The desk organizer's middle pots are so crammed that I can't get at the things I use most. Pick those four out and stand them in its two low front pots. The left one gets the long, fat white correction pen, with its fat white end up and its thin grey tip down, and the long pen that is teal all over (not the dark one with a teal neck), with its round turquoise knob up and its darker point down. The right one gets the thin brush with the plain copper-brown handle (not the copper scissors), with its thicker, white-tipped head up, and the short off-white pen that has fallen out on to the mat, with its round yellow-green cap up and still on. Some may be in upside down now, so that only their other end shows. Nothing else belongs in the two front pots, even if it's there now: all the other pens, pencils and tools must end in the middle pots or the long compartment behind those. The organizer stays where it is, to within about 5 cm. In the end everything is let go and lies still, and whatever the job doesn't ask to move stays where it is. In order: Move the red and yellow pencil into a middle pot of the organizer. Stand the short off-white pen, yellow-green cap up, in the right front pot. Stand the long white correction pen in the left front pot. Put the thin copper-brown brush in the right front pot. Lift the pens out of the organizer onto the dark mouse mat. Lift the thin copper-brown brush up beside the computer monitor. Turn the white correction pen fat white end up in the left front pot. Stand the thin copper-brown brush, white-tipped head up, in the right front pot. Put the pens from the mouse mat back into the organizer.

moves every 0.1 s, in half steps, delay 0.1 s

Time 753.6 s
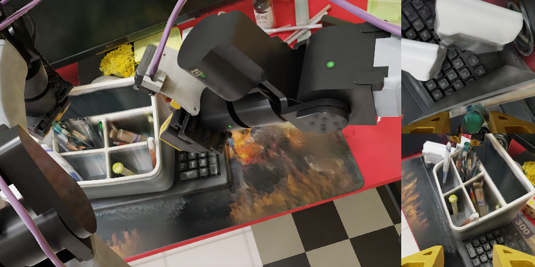C557 R458619325420552529533497594029 L393646349465593509546508589022

L501516503
L501516503
L502516501
L502512501
L500500500500500500500
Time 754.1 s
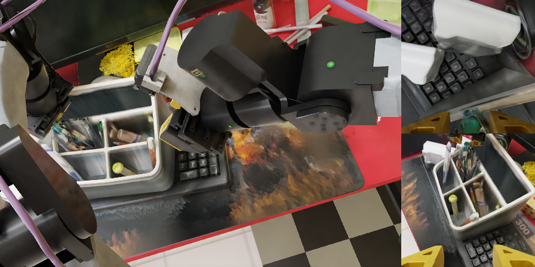C557 R458619325420552529533497594029 L393647350465593511546507589022

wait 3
L503502499
L505504498
L503504497500500500478
L503504497500500500478
L505504498500500500488
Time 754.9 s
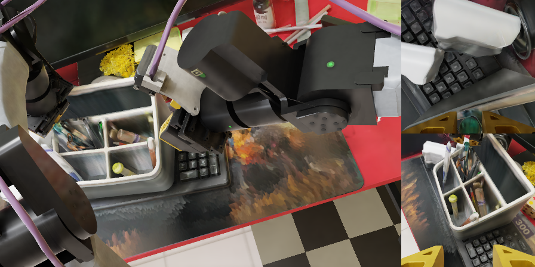C557 R458619325420552529533497594029 L393647350465593511546507589012

L505504498500500500488
L503504497500500500488
L503504497
L503504497
L503504497
L505504498
L505504498
L503504497
L503504497
L505504498
R508502497501500503500 L503500497
R515506495 L503498497
R528510489502498507500 L502486501
R537504486503496514500 L500476500
R542488484505494521500 L497456503
R538476485505494526500 L491438507
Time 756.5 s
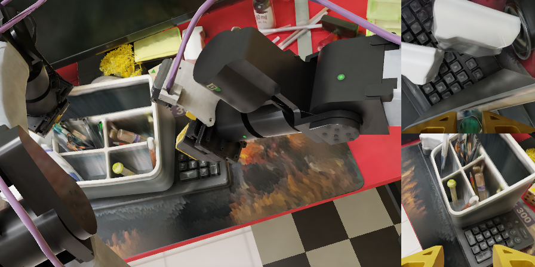C557 R464626323421554528532498595029 L392645350464593511545507589012

R530474488506494524500 L491422507501500503490
R523478490507496522500 L491420501499500504490
R513478494506496517500 L498418493502502507490
R505478498505498515500 L501414487502502511490
R501474498504498512500 L507410481504502517490
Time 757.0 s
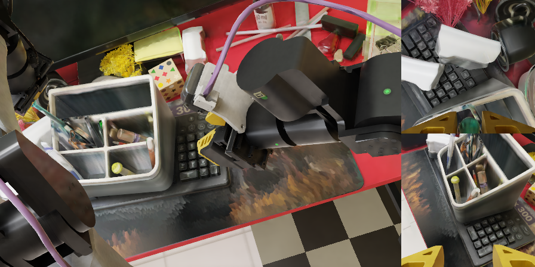C557 R468626322417548528531499595029 L390631353461590517545503589012

R501478498505498510500 L512398479508502523490
R503480499503498510500 L520394476510502525490
R503480499503498510500 L529386475512502526490
R503482499503498508500 L541400471508502524490
R502488501 L548422465501502524490
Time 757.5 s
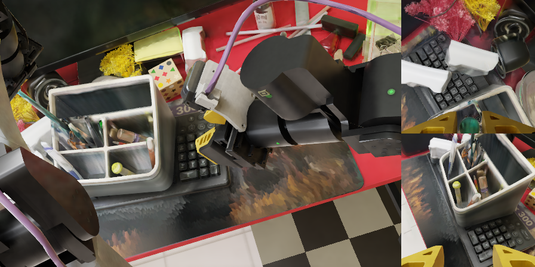C557 R468623322415544527530499595029 L392618352451584521545505589012

R500496500 L558462454491502522490
R500502500 L560486450486502520490
L550502448485500516490
L537504454488500515490
L527500459491498514490
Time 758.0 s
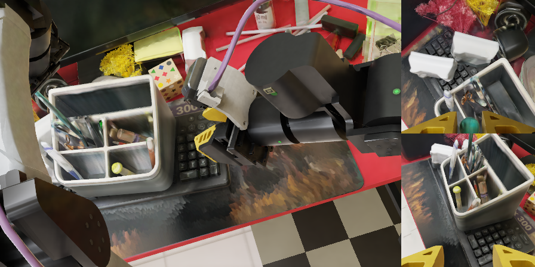C557 R468622322414543528530498595029 L403618348444581517547515587012

L525496462492500514490
L521490467495500513490
L518490469496500511490
L513486473498500510490
L513486473498500510490
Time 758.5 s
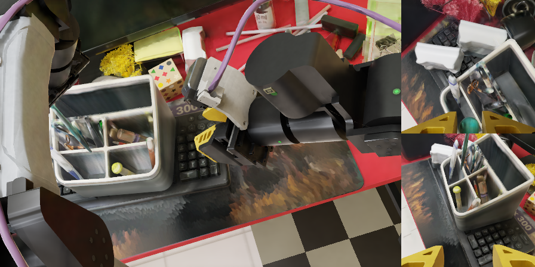C557 R468622322414543528530498595029 L407621345441579513547520586012

L513486473498502510490
L514488473496502509490
L512486475496502509490
L508482479499500508490
L505480481500500506490
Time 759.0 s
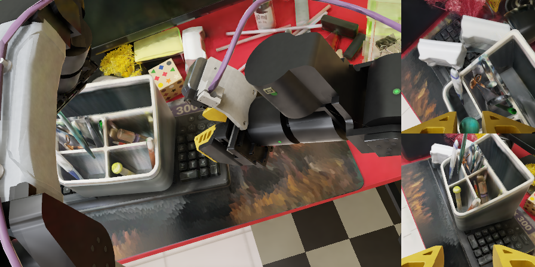C557 R468622322414543528530498595029 L409622343439578512547523585012

L503480480500500506490
L503480480500502506490
L503480480500502506490
L503482482
L502490488
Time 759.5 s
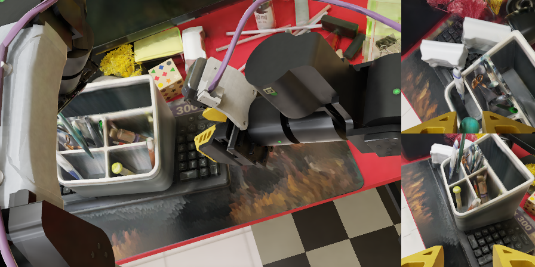C557 R468622322414543528530498595029 L409620342437577514546522586012

L500498494
hold
hold
hold
hold
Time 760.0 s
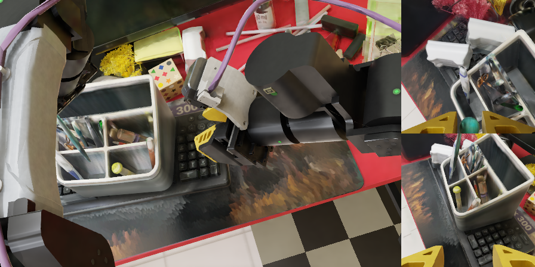C557 R468622322414543528530498595029 L409620341436576513546524585012

L501506503499502502490
L502510501501502503490
L504520501502504505490
L504524501505504508490
L504530506511504511490
L502534511517504513490
L501542515517504511490
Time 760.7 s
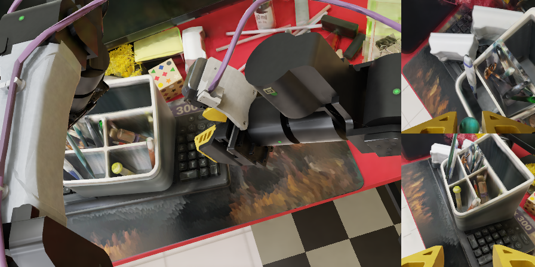C557 R468623322414543528530498595029 L410627337433573511547531583012

L502552516517502506490
L503554520509502499490
L507570520503502493490
L513578518501504487490
L517586511496504483490
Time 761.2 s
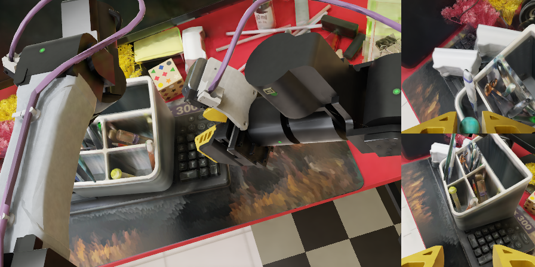C557 R468623322414543528530498595029 L408627337423562518542527586012

L525592507493506478490
L529598507489506472490
L533602504488508470490
L536598507489508466490
L535586514496508466490
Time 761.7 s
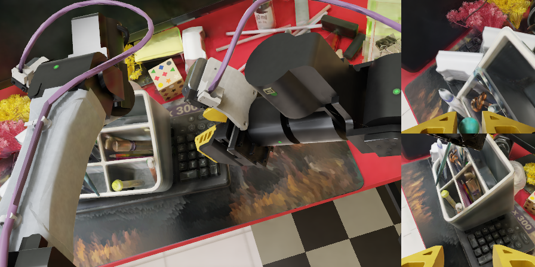C557 R468623322414543528530498595029 L409636335424564515543531585012

L524554520504504478490
L517536522506502485490
L515530523506502490490
L512526524508502490490
L510524523507502492490
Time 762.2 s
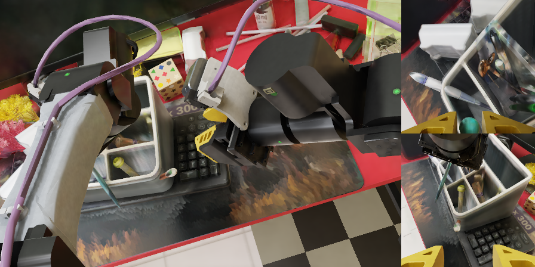C557 R468623322414543528530498595029 L411641334428568515545530584012

L508522523505502491490
L508518523507502492490
L508518523505502491490
L509518521505502491490
L507516520505502491490
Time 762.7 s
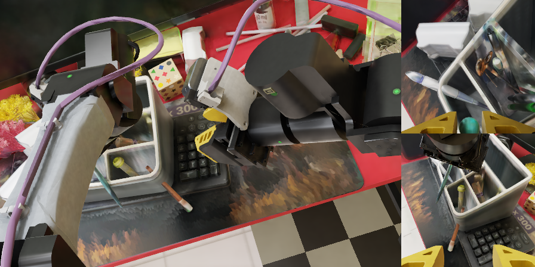C557 R468623322414543528530498595029 L411642335429569515546529584012

L506514517507500494490
L506510513506500496490
L506508513507500494490
L506508513506500496524
L506508513506500496524
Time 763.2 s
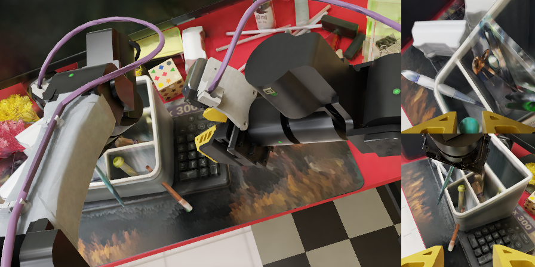C557 R468623322414543528530498595029 L411643336430569516547528584016

L505506510504500495519
hold
L497492490
L495492490
L495492490
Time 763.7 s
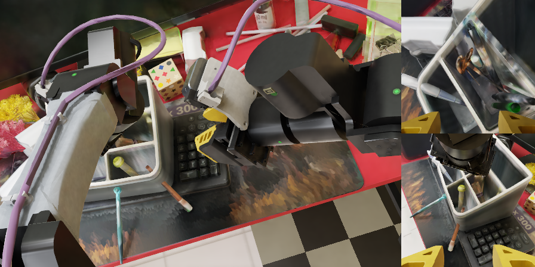C557 R468623322414543528530498595029 L412645338432571518548524585035

L495492490
L497486490
L497480492
L502462494
L508444497
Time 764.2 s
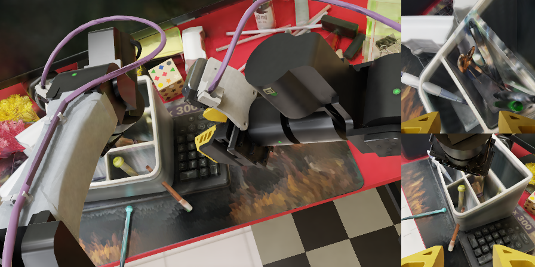C557 R468623322414543528530498595029 L412644338432572517548525584035

L520416497
L530406490
L533406481496498505500
L532416474492496505500
L522442470487494506500
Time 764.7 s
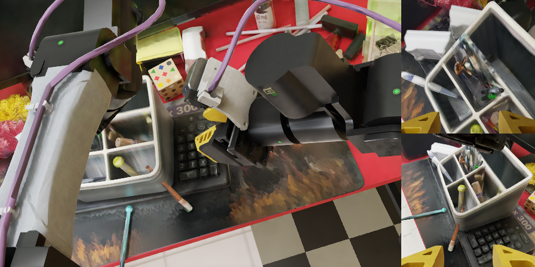C557 R468623322414543528530498595029 L420627340434571523550519584035

L514460469486494508500
L502478473488494508500
L495486479490494509500
L492490486493496508500
L492490493495496509500
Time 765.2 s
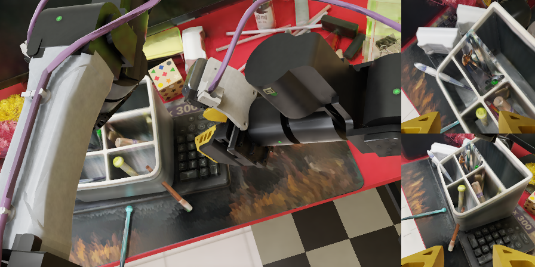C557 R468623322414543528530498595029 L422623337433572519548522585035

L493488495495498507500
L493488495495498507500
L494490498498500506500
L495494496
L499498497
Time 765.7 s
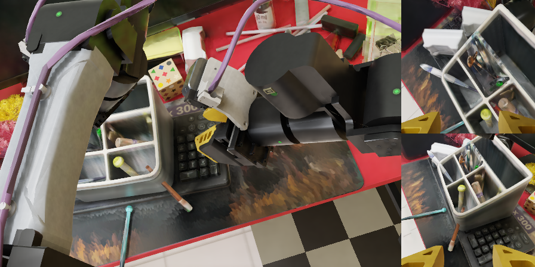C557 R468623322414543528530498595029 L422622336431571518547524585035

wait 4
R496508500498504499500 L494504498501498496500
R492516499499506497500 L491508496504496495500
R481536499496514494500 L482518491511492489500
R473554498495522490500 L473528486516488485500
R464570499494532487500 L463538479524484477500
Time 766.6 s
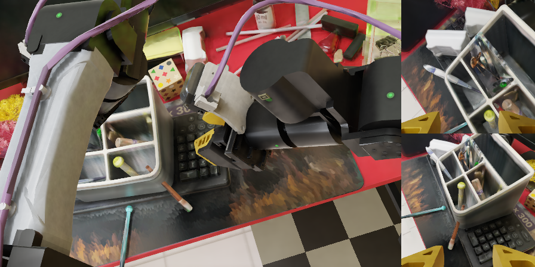C557 R467627320417548529532498595029 L419623334431571515544525586035

R461572502494540489500 L463540486532484472500
R468550511496538494500 L475534497532488474500
R465542514498540499500 L479536505534490472500
R462536515498544499500 L477540508535490471500
R462538511498540499500 L476538506534492472500
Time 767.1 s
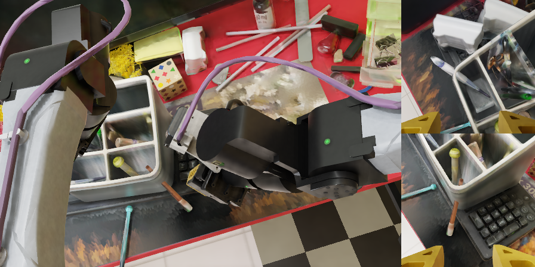C557 R461643318430558541547496588029 L411630328437576515534509594035

R463550507497542497505 L474536507537492471500
R469560509498544493505 L475536510540492473500
R471556508499542491500 L476532512538494474500
R476568506499542487500 L475534514540494473500
R481574505498544484500 L472532517543494472500
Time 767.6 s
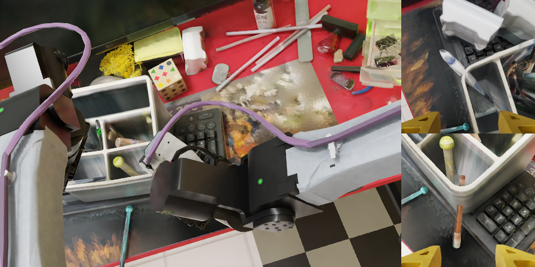C557 R451654317442563551563495577033 L404637323446582518521492597035

R487564506499538487500 L476528519539496476500
R493566506499536485491 L471528519543494476500
R500562506500534483491 L467530519548494476500
R502546507501528485494 L473522520541496482500
R509538505503522486500 L476516523542500484500
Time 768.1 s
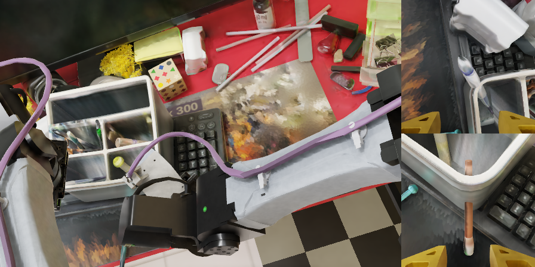C557 R444665316455568558575495566025 L396646317456587523503476597035

R519532505505518487500 L478508530542502486500
R515526506507516488500 L472510523542498486500
R515526506507514488500 L479504526535502492500
R517522506506510490500 L484502530534504494491
R519518507506508490500 L485502528532506495491
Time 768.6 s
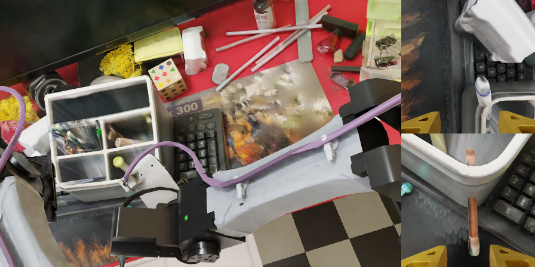C557 R444667316459569559579494561025 L393649317462587531495465593031

R517516506508506490500 L483502523530504494495
R517516506508506490500 L483502523529504496500
R517516506508506490500 L486500527527506497500
R515514506505506491500 L486502525525506497500
R509510504505504493500 L484502524525504497500
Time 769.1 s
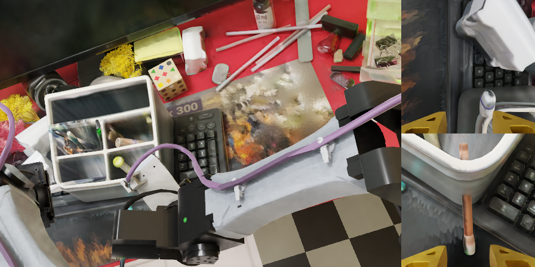C557 R446669317463569562580490559025 L390651316464586535489459590027

R506502502 L484502524522506498500
L490502526520506499500
L492498527518508503500
L493498525518508503500
L495498524516508502500
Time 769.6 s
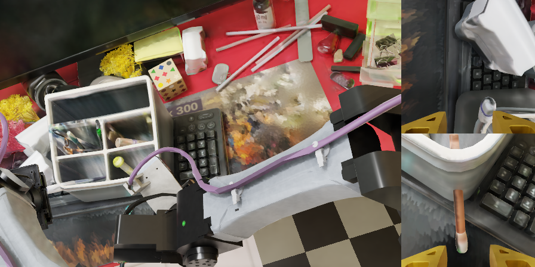C557 R447669317465569563580488558025 L389652316465586537487457589027

L495496524516508502500
L493494523516508504500
L492492521513506505500
L492492514509504504500
L495492509505502504500
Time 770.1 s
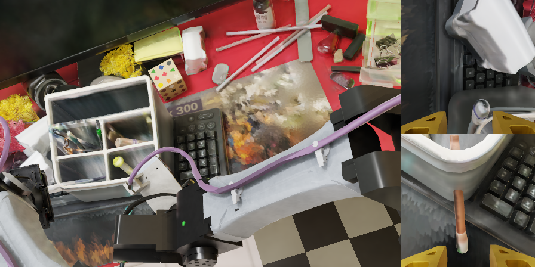C557 R447669317465569563580488558025 L389652318466584543490451587027

L497494503
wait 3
R497502501
R495504502
R492508503
R488512504
R489514506
